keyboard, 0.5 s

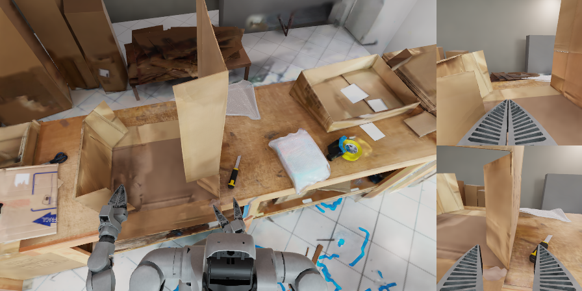R 51 1178 426, -32 24 92, 94 -5 34, 95. L -423 1066 461, -3 21 98, 100 0 3, 0. Camera 1309, 1 84 55, 100 -2 0

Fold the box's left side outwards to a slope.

R> d26 r5 s9 q1 l3 L> a16 r8 s4 q2
